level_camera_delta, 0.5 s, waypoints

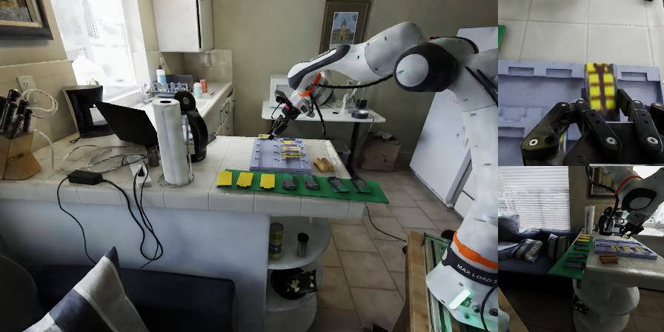R 102 378 1050, -59 81 3, 5 0 100, 48. Camera 460, 0 45 89, 100 -1 0

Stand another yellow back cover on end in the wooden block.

R674459397496482432460
